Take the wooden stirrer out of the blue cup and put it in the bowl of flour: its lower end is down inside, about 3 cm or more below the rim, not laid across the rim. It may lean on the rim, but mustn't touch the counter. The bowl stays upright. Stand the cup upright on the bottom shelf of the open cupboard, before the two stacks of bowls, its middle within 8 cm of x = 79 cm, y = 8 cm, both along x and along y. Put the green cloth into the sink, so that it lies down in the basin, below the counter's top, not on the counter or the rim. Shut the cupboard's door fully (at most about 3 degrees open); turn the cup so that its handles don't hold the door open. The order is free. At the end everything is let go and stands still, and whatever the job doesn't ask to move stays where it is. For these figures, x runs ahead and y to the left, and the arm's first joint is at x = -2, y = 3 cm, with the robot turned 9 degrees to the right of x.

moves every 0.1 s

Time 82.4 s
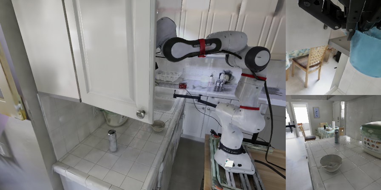C521 R469542428428569495529522407007e632521439

hold
hold
hold
hold
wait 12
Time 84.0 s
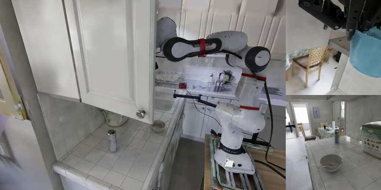C521 R469542428428569494529522407007e632521439

hold
hold
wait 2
R485501505
R471503511
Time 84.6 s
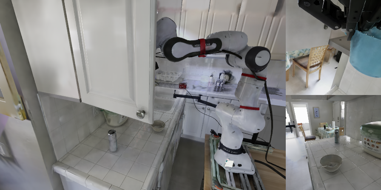C521 R469542428428570494529521406007e631521439

R464503513
R452502516
R444501515
R445499513503500502493
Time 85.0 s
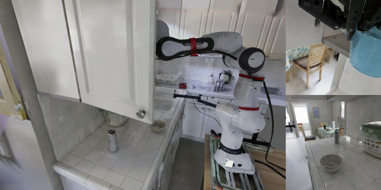C521 R462545433429570492529518406007e625522436

R443499514503500502493
R442499515504500501493
R448499514504500501493
R450501514504500500493
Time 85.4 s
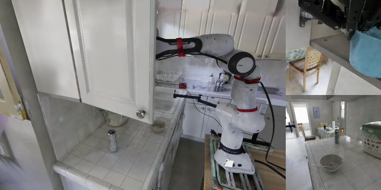C521 R450546437428569492528518406007e613525431

R454502512504499500493
R458502511504499500493
R468501508504499500493
R473503506504499499493
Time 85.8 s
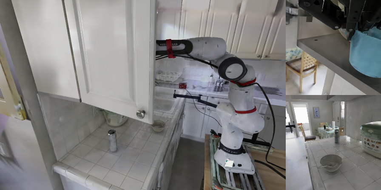C521 R440547441427569494527519406007e603529428

R478505503503498499493
R480506503502498499493
R483505502502498500493
R486506501502498500493
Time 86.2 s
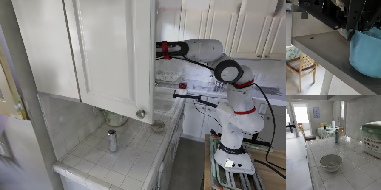C521 R437549443428569494527520406007e599531428

R489507500502498500493
R490507499
R491508499
R492508499
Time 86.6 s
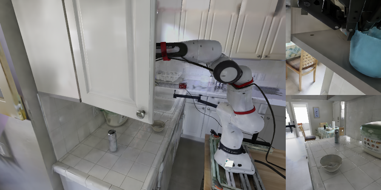C521 R436552443429570494527520406007e598531427

R492506499502498501517
R493504500502498501517
R493504500502498501517
R493504500501499501507
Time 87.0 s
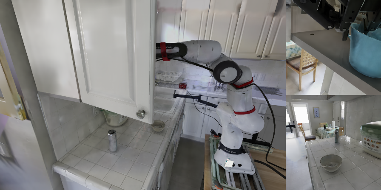C521 R436552443428570494528520406024e597532427

R493504500
R494504500
R495502500
R496500500
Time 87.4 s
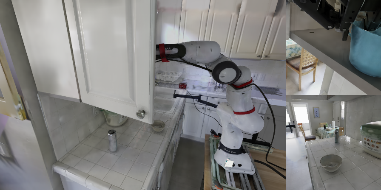C521 R434553443428569494528521406024e596532427

R498498500
R499497500
R499497500
R499498500
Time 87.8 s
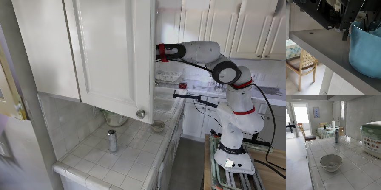C521 R434553443428569494528521406024e596532427

hold
hold
hold
hold
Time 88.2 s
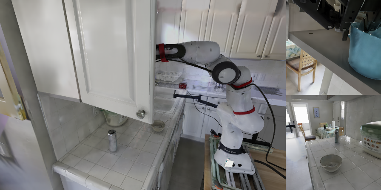C521 R434553443428569494528522406024e596532427

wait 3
R518484501
R536468503
R549463502499502500500
R558465498498504499500
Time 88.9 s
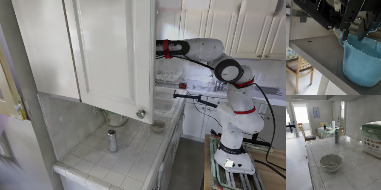C521 R437546444426567496527523407024e599530428

R562476494496506499500
R563491488495508499493
R563501484494511500493
R563506480493512501495
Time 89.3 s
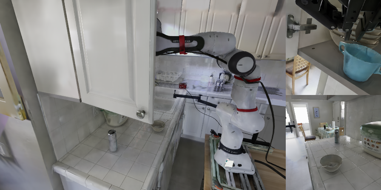C521 R451536443426567501518522404016e614524432

R551509481494508502500
R551509480494508503500
R552508482494510504500
R556507481494512504500
